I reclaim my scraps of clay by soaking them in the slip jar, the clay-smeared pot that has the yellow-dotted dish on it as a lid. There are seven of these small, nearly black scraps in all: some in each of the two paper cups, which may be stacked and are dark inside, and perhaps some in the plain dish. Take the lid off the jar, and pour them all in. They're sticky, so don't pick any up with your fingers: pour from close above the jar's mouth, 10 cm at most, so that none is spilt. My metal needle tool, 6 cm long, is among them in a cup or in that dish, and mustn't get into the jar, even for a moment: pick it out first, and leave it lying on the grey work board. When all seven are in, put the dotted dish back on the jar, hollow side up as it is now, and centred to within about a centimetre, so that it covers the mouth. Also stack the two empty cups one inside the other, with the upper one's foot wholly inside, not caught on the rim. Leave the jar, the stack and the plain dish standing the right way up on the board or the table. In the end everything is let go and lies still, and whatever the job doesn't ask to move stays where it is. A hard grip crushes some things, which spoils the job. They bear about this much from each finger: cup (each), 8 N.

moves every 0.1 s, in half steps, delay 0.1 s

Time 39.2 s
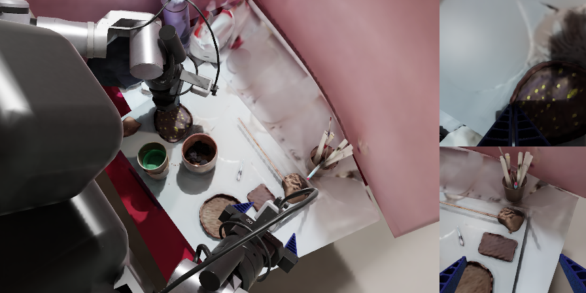C572 R530757293545568558579500438102e466701197 L476797372520598495475500403005e404702366

L500482500
L500464500
L504446501
L506436500501498498496
L510418498501496498496
L511404496501494498496
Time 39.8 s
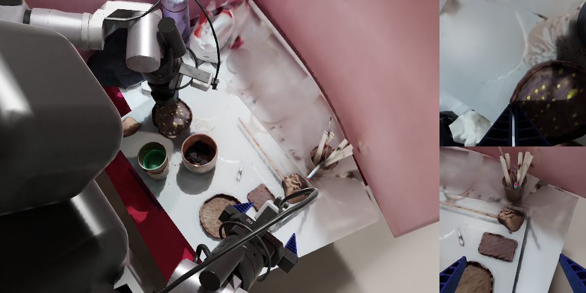C572 R530757293545568558579500438102e466701197 L476785371519598495477500403005e403700369

L525416490503490497496
L534436482503484497496
L534466476503484497496
L534484479503484497496
L517496486501492498496
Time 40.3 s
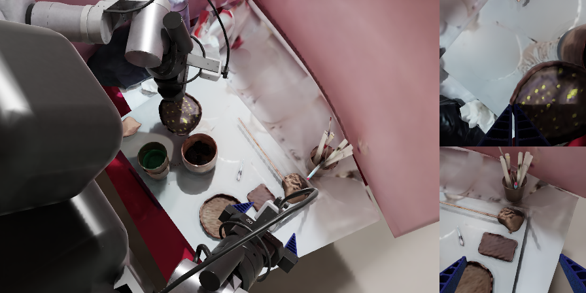C572 R530757293545568558579500438102e466701197 L482770367520598499490502401005e405699370

L508498497
hold
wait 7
L510500477
L522500453500498503496
L536500422
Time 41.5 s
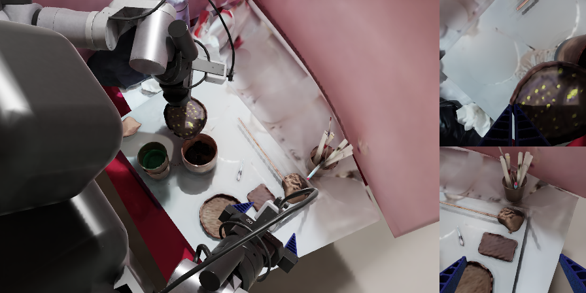C572 R530757293545568558579500438102e466701197 L484770363520598501492503400005e408700368

L541500416
L529510433
L521516455
L508522478
L505524485
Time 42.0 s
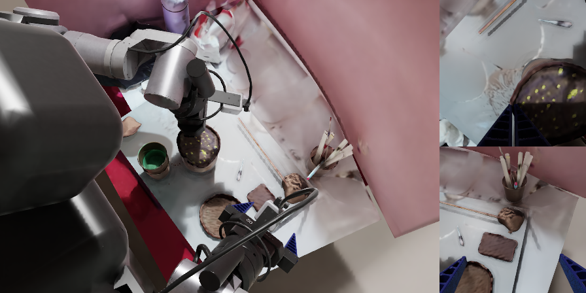C572 R530757293545568558579500438102e466701197 L492772349520598501492502400005e417704361

L500516497499498502520
L497508495499500502520
L498502496500500500515
hold
L500500494e502496507
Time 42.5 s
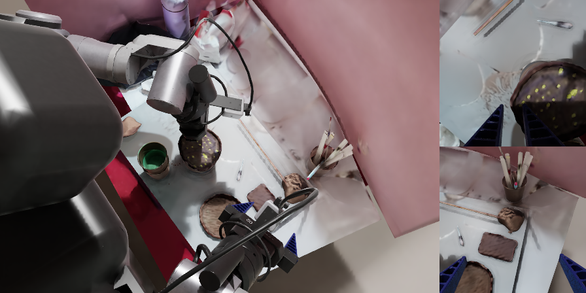C572 R530757293545568558579500438102e466701197 L492775348520598501492503400023e418704360

L500500494e502496507
hold
hold
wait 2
L497476503
L498452506500498497500
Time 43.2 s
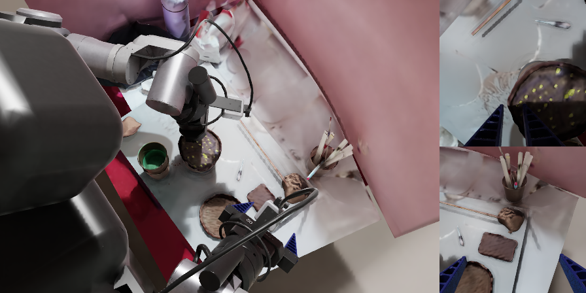C572 R530757293545568558579500438102e466701197 L492774347519598500492502400023e417704361

L491432535503488481540
L479426558505480470540
L463436576506474463540
L463442576507474458540
L465460562506478468535
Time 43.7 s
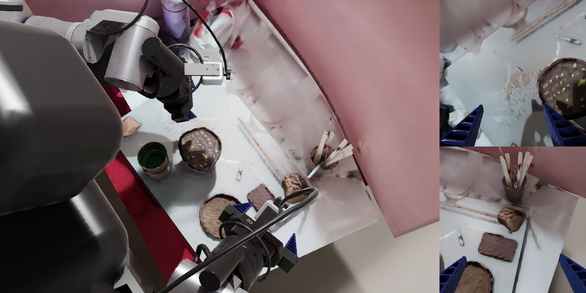C572 R530757293545568558579500438102e466701197 L487758360540591509508506401076e401701366

L475470542504486477519
L489486519502492489505
L493496508
hold
hold
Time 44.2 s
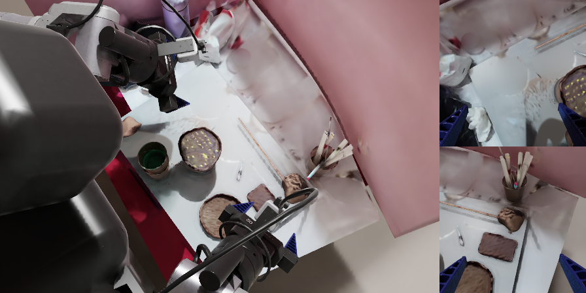C572 R530757293545568558579500438102e466701197 L483753367551584515518507402102e385698366

hold
hold
hold
hold
hold
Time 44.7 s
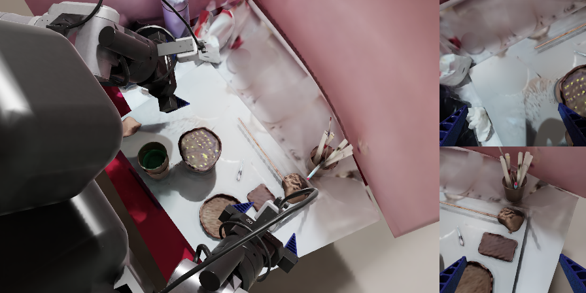C572 R530757293545568558579500438102e466701197 L483753367551584515518507402102e385698366

hold
hold
hold
hold
hold
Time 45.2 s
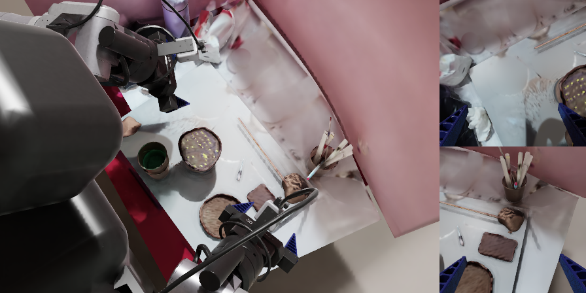C572 R530757293545568558579500438102e466701197 L483753367551584515518507402102e385698366

hold
hold
hold
hold
hold
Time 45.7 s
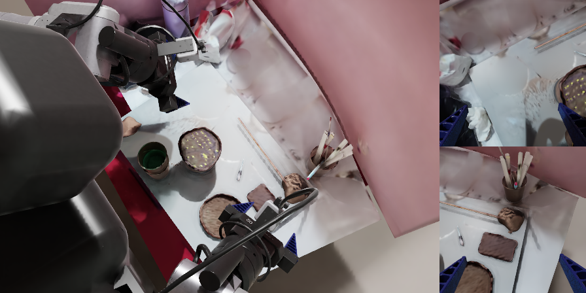C572 R530757293545568558579500438102e466701197 L483753367551584515518507402102e385698366

done
